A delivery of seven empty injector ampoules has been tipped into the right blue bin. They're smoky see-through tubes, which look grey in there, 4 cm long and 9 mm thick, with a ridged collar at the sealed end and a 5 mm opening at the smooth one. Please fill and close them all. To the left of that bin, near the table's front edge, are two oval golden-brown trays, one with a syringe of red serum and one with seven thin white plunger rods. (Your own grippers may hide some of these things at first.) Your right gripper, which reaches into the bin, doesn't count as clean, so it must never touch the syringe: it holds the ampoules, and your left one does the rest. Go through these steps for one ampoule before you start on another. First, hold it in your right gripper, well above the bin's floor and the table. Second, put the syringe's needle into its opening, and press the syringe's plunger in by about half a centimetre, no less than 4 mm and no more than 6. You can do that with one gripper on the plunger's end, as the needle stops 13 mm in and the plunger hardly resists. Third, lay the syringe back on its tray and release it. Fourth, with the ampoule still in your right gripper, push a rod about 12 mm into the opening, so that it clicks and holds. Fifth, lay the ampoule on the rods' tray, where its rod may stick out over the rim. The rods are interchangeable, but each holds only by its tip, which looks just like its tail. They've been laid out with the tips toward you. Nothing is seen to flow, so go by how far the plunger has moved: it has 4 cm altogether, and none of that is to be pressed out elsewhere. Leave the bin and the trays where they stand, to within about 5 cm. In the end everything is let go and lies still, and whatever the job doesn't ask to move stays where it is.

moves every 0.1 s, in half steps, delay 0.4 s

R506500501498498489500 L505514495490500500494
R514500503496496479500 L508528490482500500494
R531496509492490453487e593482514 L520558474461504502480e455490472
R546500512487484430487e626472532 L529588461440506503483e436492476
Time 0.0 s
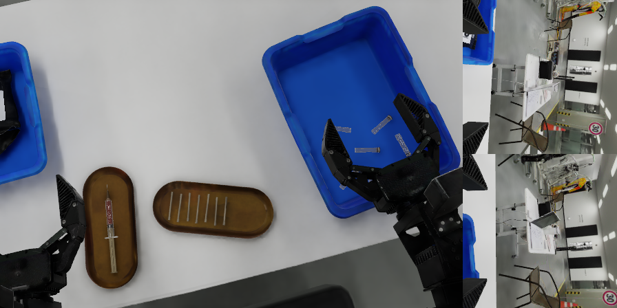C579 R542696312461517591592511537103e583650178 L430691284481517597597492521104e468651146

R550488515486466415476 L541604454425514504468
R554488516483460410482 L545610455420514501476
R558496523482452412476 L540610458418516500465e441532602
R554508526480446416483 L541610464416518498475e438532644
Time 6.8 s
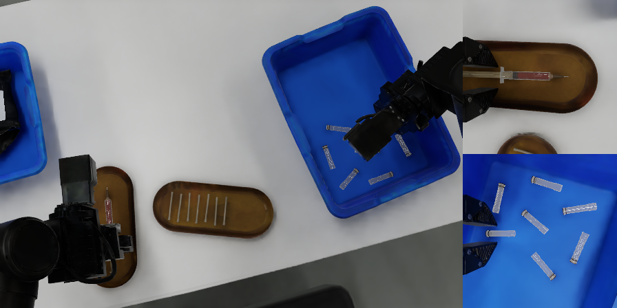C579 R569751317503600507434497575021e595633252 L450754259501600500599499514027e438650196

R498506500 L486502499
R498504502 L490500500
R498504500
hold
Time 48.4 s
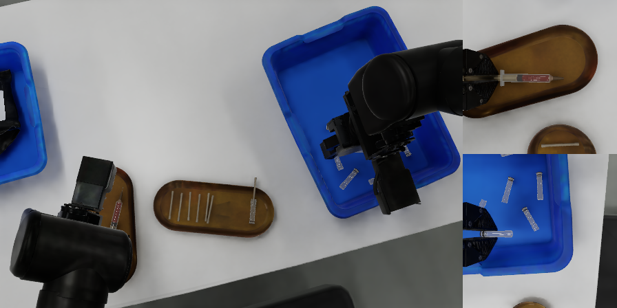C579 R542738301490599501405491470008e583605274 L448753258500600500598500480007e451654194

R459502489515542514493 L498442520509530506494
R433506469515548526493 L504444556506556510494
R452504485514540521493 L505470544499544506494
R429508468516546528493 L491450578504560511494e448460558
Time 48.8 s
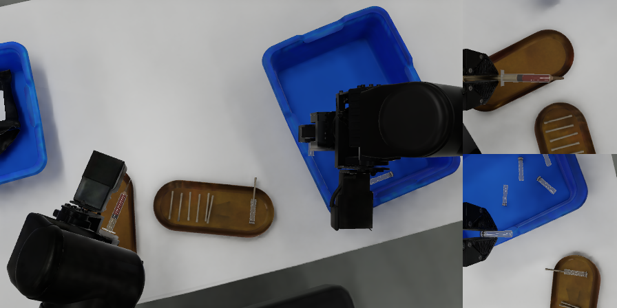C579 R530726306485595527402483506008e596604271 L449736262499600507590504457007e441653191

R448504487516540522493 L497468551503542507494e472476533
R419508466516548538493 L498482565496546507494
R405504483526568557493 L511494582489564506494
R395514465524568567493 L507488588491554504494
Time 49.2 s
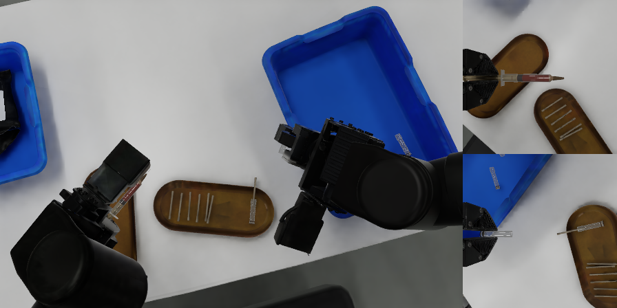C579 R521725307482587546413465533008e594617265 L452728271499600510569508428007e432647197

R404524454520560566493 L507484571495530503494
R440526464510544549493 L516492540498514502494
R466528466501528531493 L520494521
R489514485501514515493 L517496508
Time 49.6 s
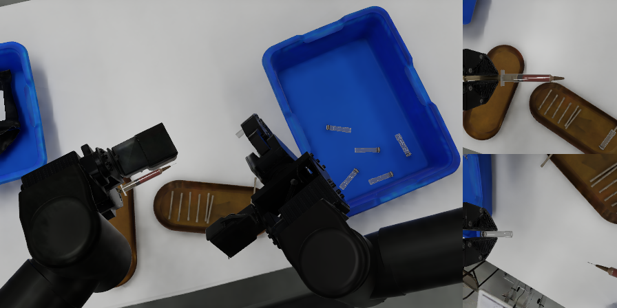C579 R502723307475567570450429550008e584636252 L454727283499600504538505408007e429642207

R496510491497504503493 L511498506
R498504498 L505498505
L501498504
L501498504
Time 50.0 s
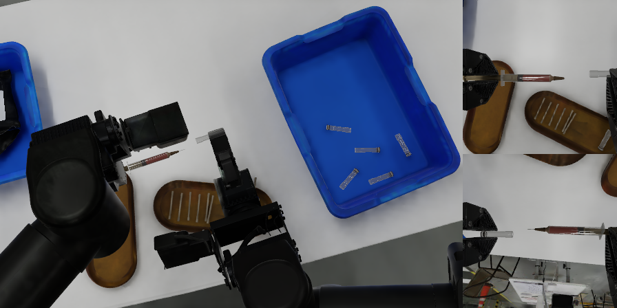C579 R493725302476555580481417552008e575650234 L457726288499600503533503406007e431639214

L501496504
L501496504
hold
hold
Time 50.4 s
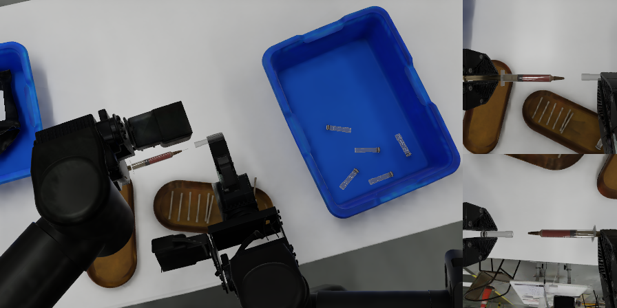C579 R493726302476556579481417553008e574650233 L457726288499600503533503406007e432639214

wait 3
L503500503
L507500506
L507502506
L505502503
L504500501
L504500501
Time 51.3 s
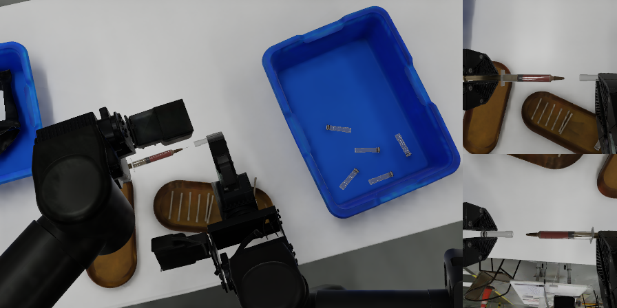C579 R493726302476556579481417553008e574650233 L458726289499600503533504406007e432639215

hold
hold
hold
hold
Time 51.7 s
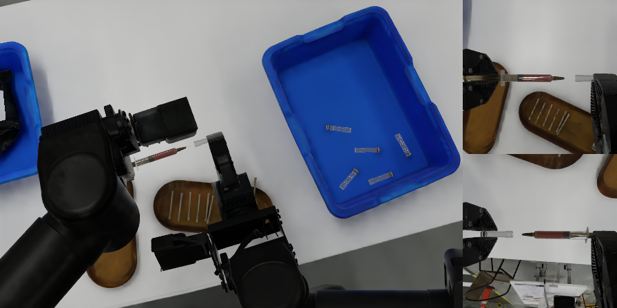C579 R493726302476556579481417553008e574650233 L459726290499600503533504406007e433639216

L502500502
L505502503
L513500505
L517500506
L519500508
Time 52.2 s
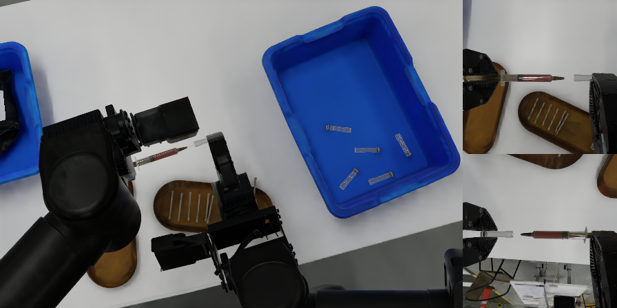C579 R493726302476556579481417553008e574650233 L459726290499600503533504406007e434639216

L519500508
L517500506
L515500505
L509498504
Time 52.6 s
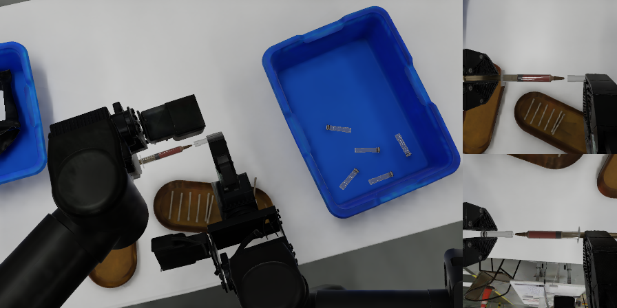C579 R493726302476556579481417553008e574650233 L461726291499600503533504406007e435639217

L506498501
L504498501
L504500501
L504500501
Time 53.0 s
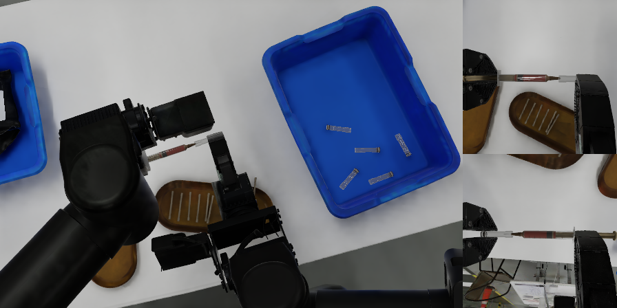C579 R493726302476556579481417553008e574650233 L464726291498600503533504406007e437639218

L504498501
L504500501
L504500501
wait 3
L496500499
L491500496
L477500491
L466500486
L462502479498490500494
R504502501 L465504474498482500494
R504502501 L465510445498452500494
R504502501 L460516420496428499494
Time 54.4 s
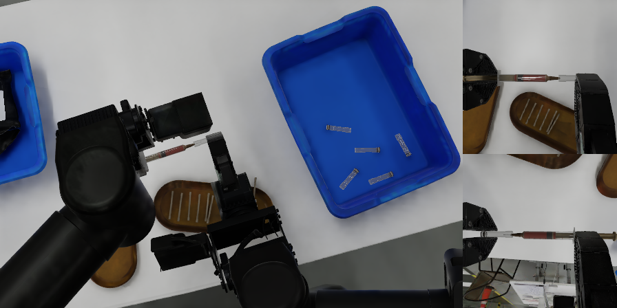C579 R493726302475556579481417553008e574650233 L462726291499600504532504405007e436639216

R504502501494504509493 L462550391495408497494
R506502501488508518493 L461578381495396495494
R512504501470516543493 L475606382493410492494
R516508500454522562493 L484618394492426492494
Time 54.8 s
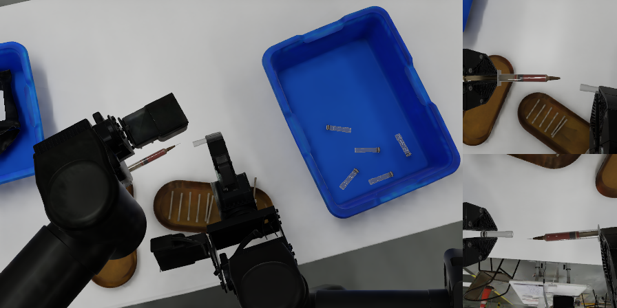C579 R493726302475556579481417553008e575650232 L455726282499600503560503420007e437643210

R531506507440534569493 L498598426491454494494
R532510505431538571493 L508572455493478494494
R527506508425540570493 L506538483498492498494
R533510507422542565493 L499522487
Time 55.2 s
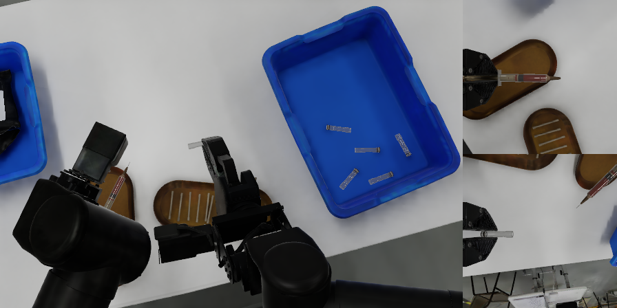C579 R491727301467562571503426567008e580651230 L447740267498600503593503464007e446652198

R530510511420544558493 L498514491
R525512508414542555493 L495510493
R520508511416538545493 L495506493
R521504517422536538493 L495502493
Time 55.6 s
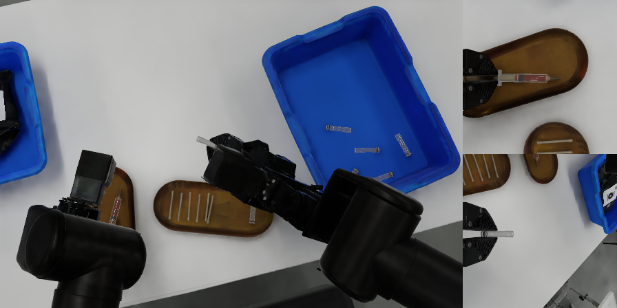C579 R494728300444572542552491585008e589651224 L448752261500600501598500479007e457655195

R508496520447526525493 L495502495498500502520e484498500
R506498518466516513493 L495502495498500502520e483498502
R500496510484506507493 L484498499500500502518
R501496513 L493500496500500500508
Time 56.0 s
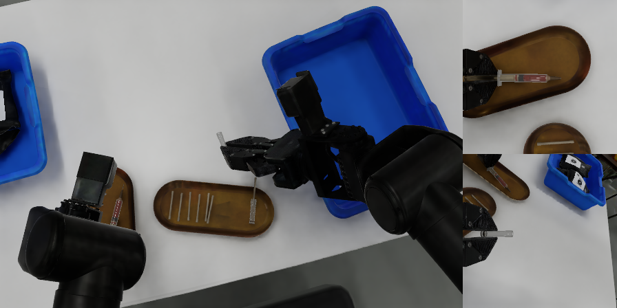C579 R498731298429568517563551559008e586651225 L448753260500600501598500479007e457655195

R501496506 L499502496
L501502496
hold
hold
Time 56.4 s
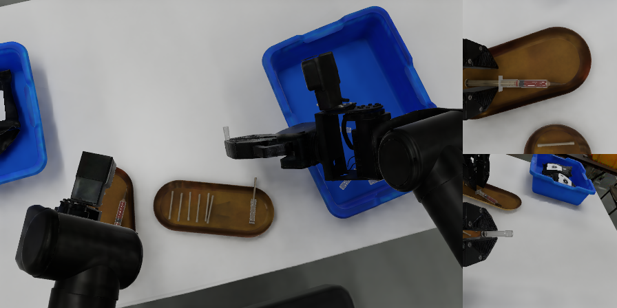C579 R499731300424564510562567540008e582650231 L447753260500600501598500479025e455655195

hold
hold
hold
L500482500
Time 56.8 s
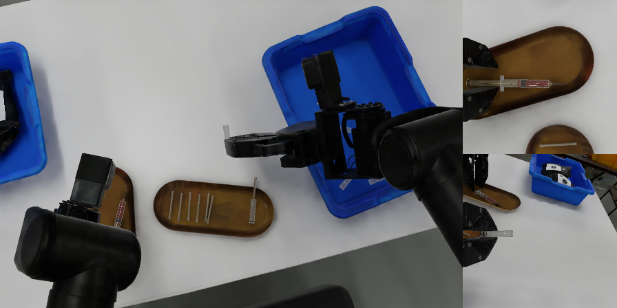C579 R499731300424564510562567540008e582650231 L447753259500600500598500479026e455655195

L500464500
L505462505502514500500
L511470506502528500500
L524484511503558503500
L535494520505582503500
